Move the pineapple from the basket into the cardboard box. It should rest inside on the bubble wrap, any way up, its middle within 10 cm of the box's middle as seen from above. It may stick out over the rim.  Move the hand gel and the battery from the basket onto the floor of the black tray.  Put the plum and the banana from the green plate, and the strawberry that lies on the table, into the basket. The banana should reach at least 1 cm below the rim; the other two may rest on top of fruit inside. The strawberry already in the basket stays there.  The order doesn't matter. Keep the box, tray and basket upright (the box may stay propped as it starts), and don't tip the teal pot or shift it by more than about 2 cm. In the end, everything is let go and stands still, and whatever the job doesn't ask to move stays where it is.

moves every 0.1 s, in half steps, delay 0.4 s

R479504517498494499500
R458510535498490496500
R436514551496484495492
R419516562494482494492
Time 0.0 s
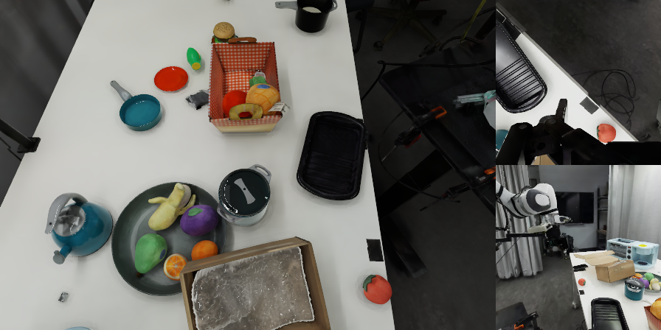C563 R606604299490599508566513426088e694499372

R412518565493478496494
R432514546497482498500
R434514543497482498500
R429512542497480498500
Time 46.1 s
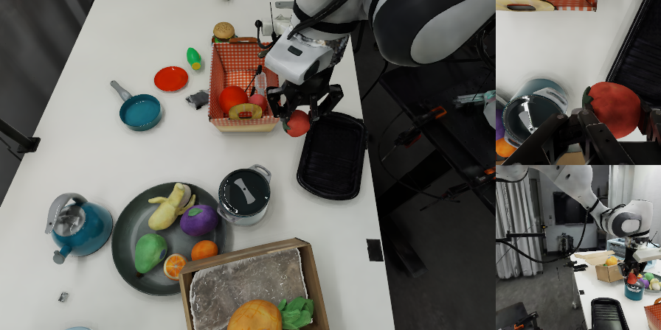C563 R525627336499599489600502508043e632511358

R464498551492480495490
R461498553492478495490
R455498559492474495490
R464498544493480496490
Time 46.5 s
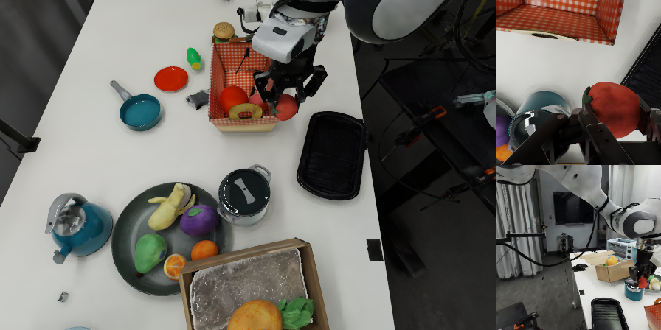C563 R520627345500599488598502518042e629513360

R461502546491480496490
R459506548491476496490
R456506557491472496490
R464504541491480496490
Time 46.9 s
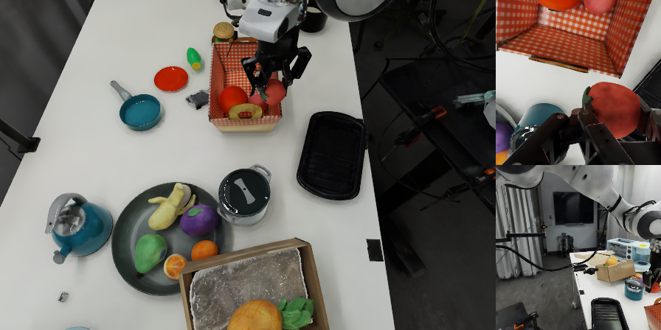C563 R513627357502599487596502529042e624517364

R469530530491484496490
R472552518491484496490
R476566511492484495490
R483580496492490495490
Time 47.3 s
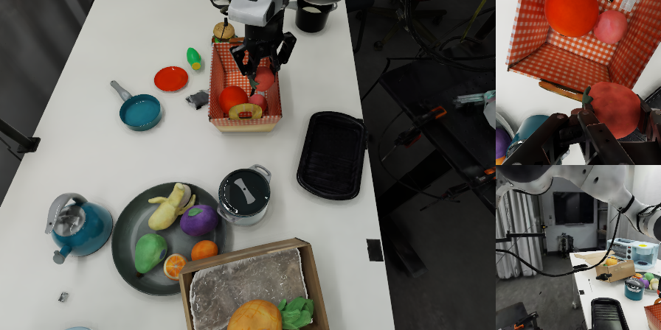C563 R508628367503599486592503540042e619521367

R488586485492494497490
R492586476494498498490
R490562475494498501490
R492552476494500501490
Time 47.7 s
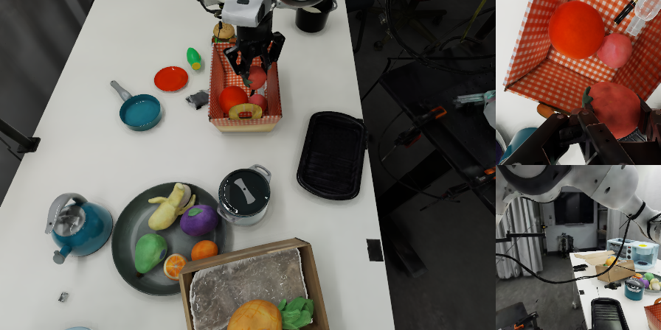C563 R504636372505599486588503547043e613527370

R493542478494500501490
R494538480
R493532481
R495528482
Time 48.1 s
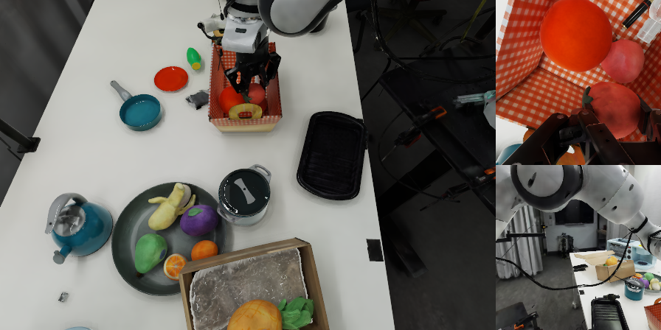C563 R504649371507599485588501548043e609533371

R494524484
R494520484
R494518484
R495516482
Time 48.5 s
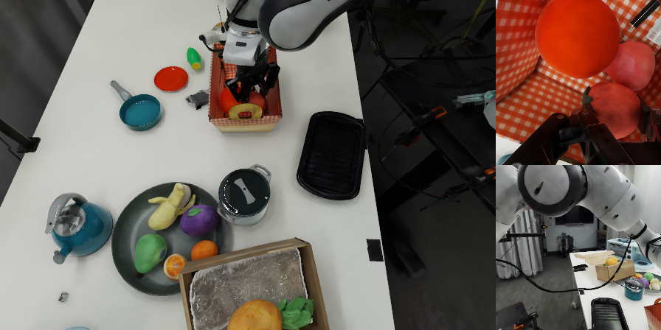C563 R505655370507599485587501548043e607536371

R495518482
R494516484
R494516487
R494514487494500501514
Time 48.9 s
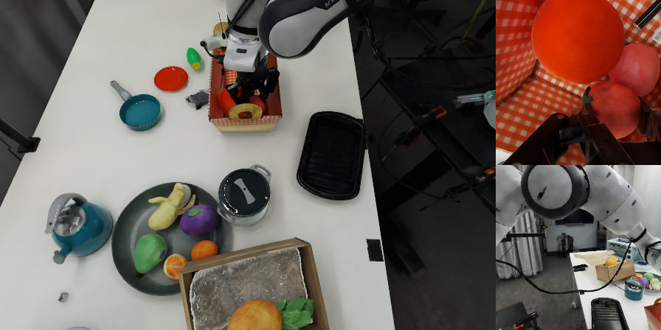C563 R505658370507599485587501548042e606537370

R495512490494500501513
R495512490496500502513
R497512491496502502508
R498510492
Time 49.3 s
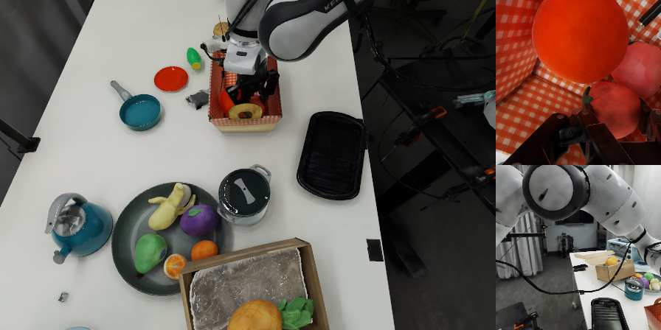C563 R505659369507599485587501549042e606538370

R498508492
R499508494
R501506496
R501506498
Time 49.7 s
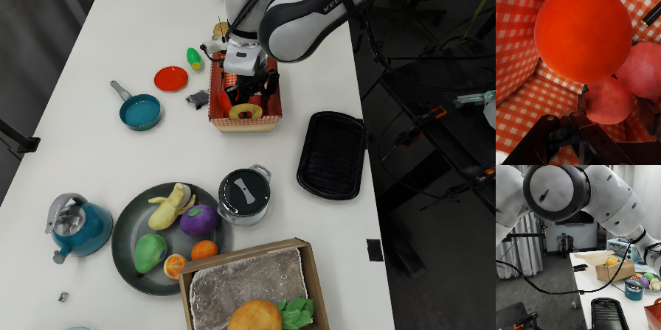C563 R504660368506599484588502548056e606538370

R502504501
hold
R497488501
R498484499
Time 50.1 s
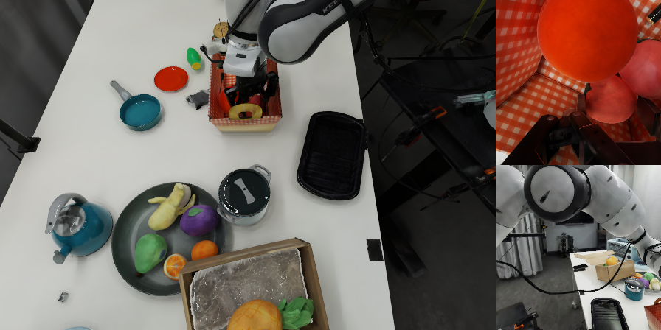C563 R504661367506598483588503548056e605539370

R498484499
R501486498
R504488498
R506492499
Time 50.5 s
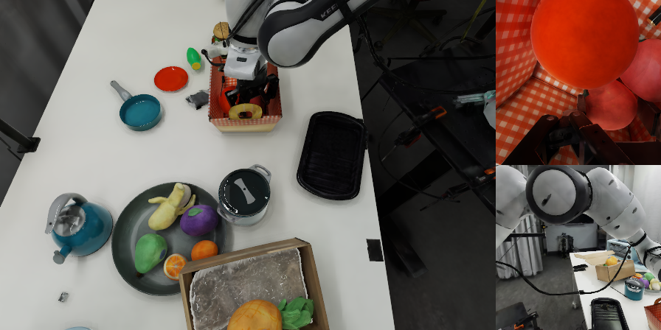C563 R504663368506598483588503548056e605540370

R507496500
R510500499
R510502499
R510502499
